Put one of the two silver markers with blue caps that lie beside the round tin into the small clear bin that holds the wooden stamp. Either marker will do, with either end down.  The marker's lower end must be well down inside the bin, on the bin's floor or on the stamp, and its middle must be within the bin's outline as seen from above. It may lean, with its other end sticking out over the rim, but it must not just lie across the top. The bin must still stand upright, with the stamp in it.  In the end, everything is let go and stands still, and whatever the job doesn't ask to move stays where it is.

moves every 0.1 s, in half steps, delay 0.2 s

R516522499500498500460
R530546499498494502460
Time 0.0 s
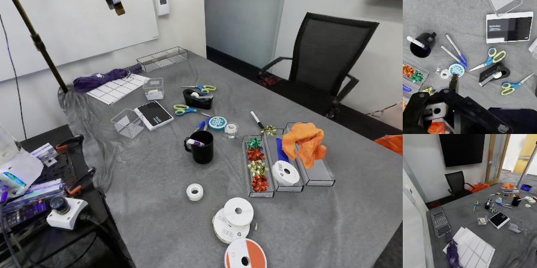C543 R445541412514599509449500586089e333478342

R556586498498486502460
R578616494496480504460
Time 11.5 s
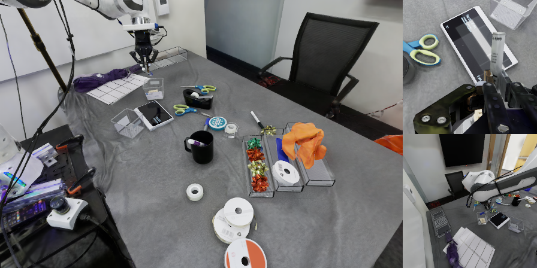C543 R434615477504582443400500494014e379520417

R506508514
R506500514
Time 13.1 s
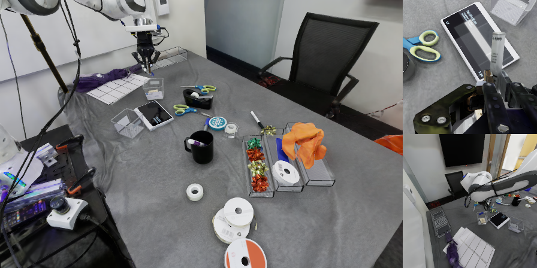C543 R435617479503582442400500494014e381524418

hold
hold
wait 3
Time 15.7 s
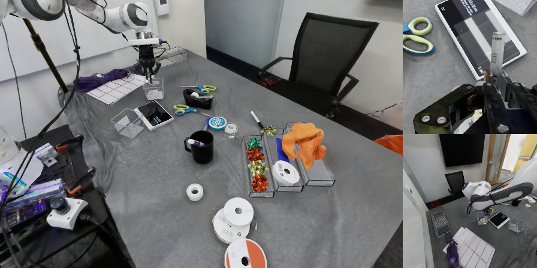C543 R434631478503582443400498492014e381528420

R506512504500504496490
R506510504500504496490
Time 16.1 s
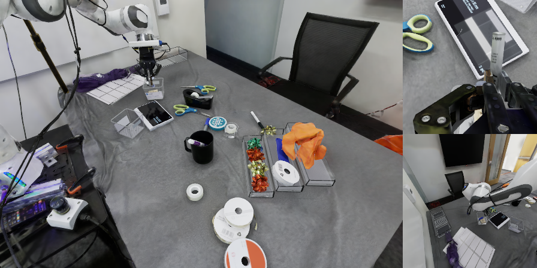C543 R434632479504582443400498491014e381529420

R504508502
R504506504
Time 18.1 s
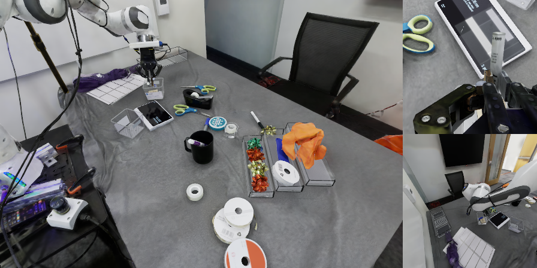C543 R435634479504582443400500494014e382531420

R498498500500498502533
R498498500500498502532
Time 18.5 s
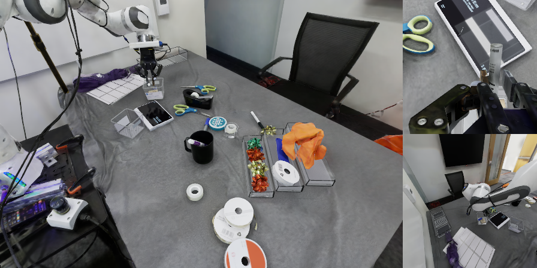C543 R435633479504582442400500494029e382531420

hold
hold
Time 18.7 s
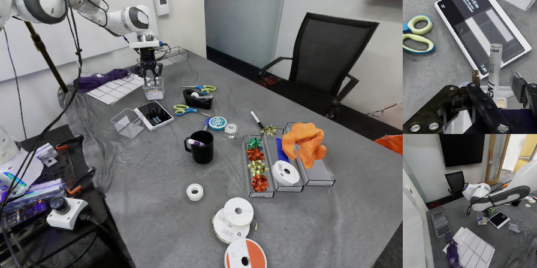C543 R435633479504582442400500494045e382531420

hold
hold
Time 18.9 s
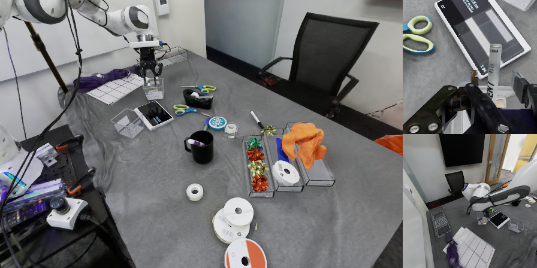C543 R435633479503582442400500494047e382531420

hold
hold
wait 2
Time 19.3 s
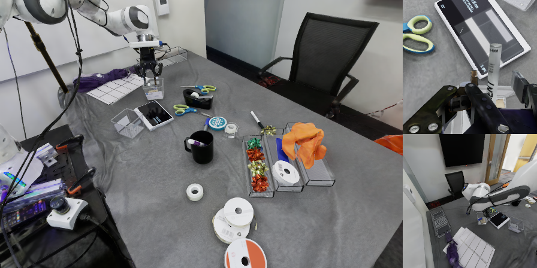C543 R435633479503582442400500494047e382531421

R500482506
R500462512
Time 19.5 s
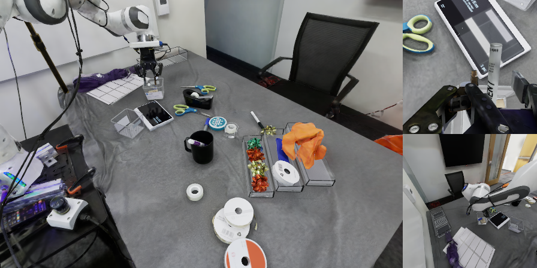C543 R435633479503582442400500494047e382531421

R499434520
R497412526
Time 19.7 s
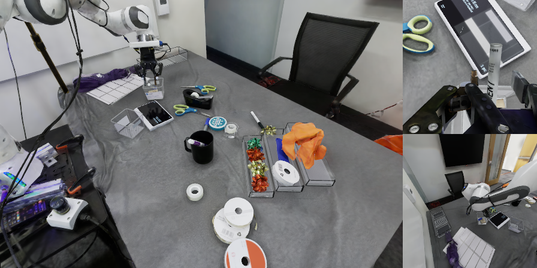C543 R435633479503581442400500494047e382531421

R495398530
R495392530
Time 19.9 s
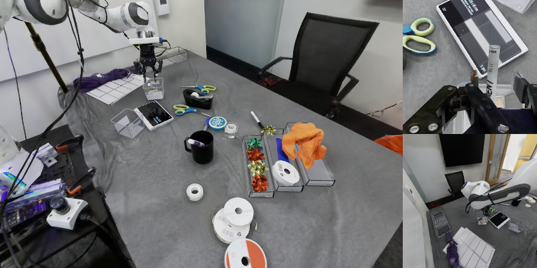C543 R435628480503581442400499494047e382531421

R493406526
R493422520
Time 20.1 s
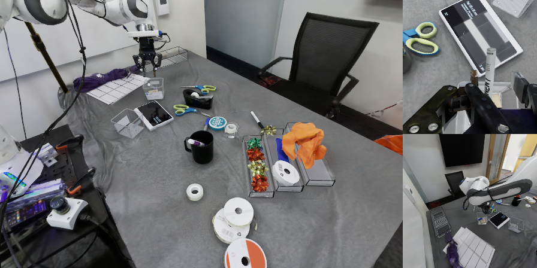C543 R435621482502581442400499494047e382531421

R494452514
R496476508
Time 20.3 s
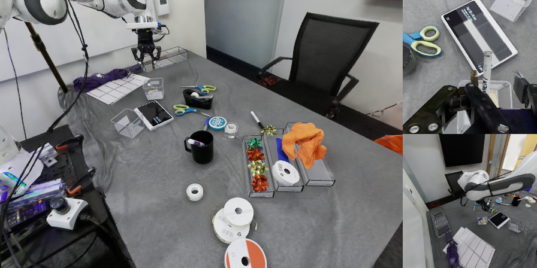C543 R435614484502582442400499495047e381531421

R496492506
R496498504
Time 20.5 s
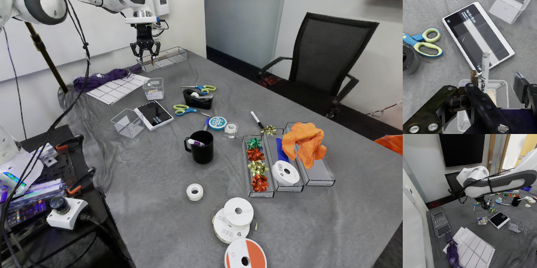C543 R435610485502582442400499495047e381531421

R496500504
R498500504
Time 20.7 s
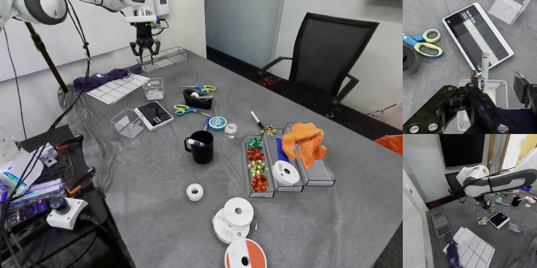C543 R435609485502582442400499495047e381531421

hold
hold
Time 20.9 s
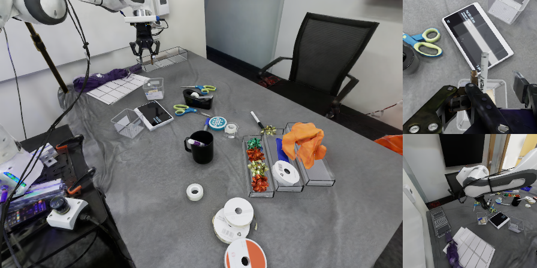C543 R434609485502582442400499494047e381531421

hold
R504498498
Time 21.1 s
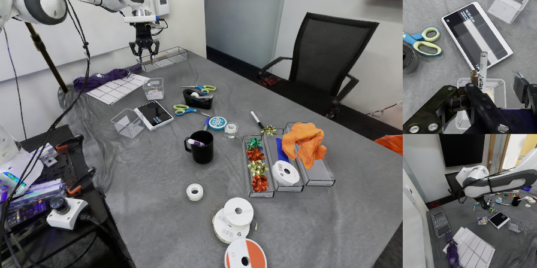C543 R434609486502582442400499494047e380531421

hold
hold
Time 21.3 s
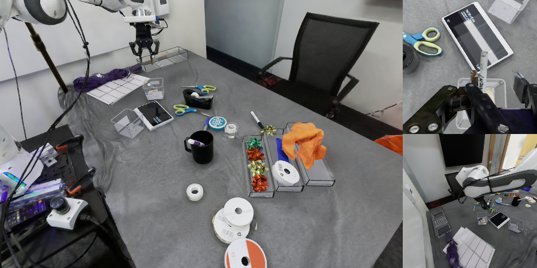C543 R434609486503582442400499494047e380531421

hold
hold
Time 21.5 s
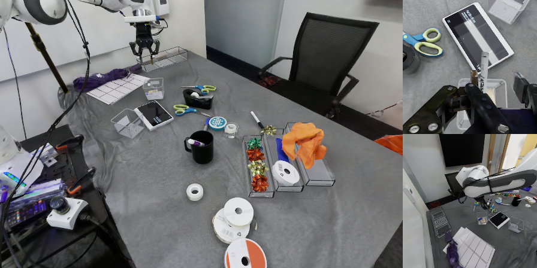C543 R434609485503582442400499494047e380531421

hold
hold
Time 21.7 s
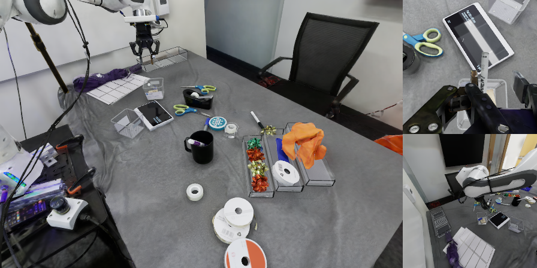C543 R434609485503582442400499494047e380531421

hold
hold
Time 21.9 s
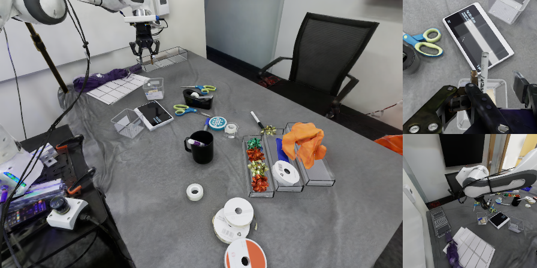C543 R434609485503582442400499494047e380531422

hold
hold
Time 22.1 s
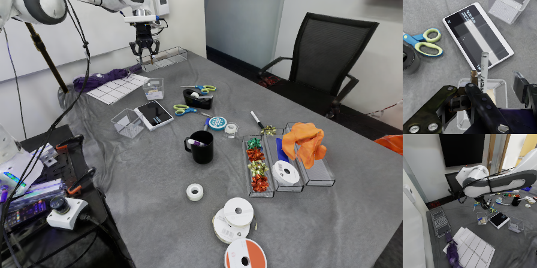C543 R434609485503582442400499494047e380531422

hold
hold
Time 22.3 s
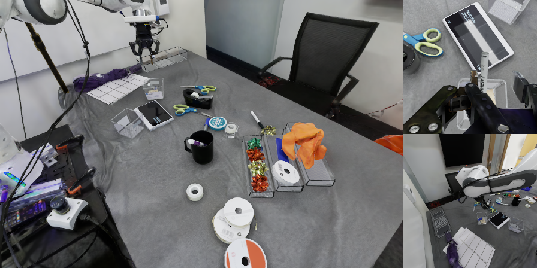C543 R434609485503582442400499494047e380531422

hold
hold
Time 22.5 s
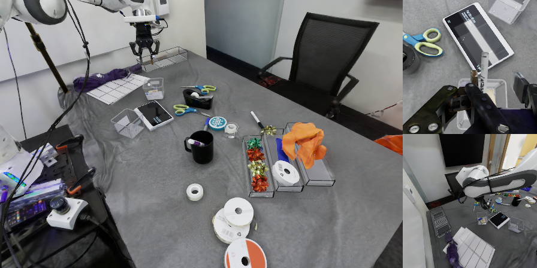C543 R434609485503582442400499494047e380531422

hold
hold
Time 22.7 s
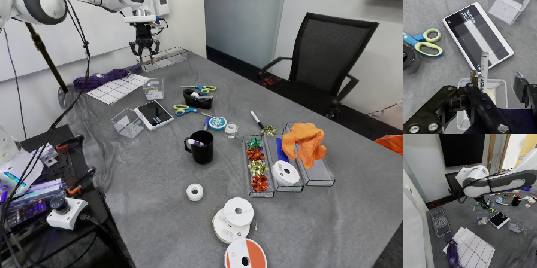C543 R434609485503582442400499494047e380531422

done
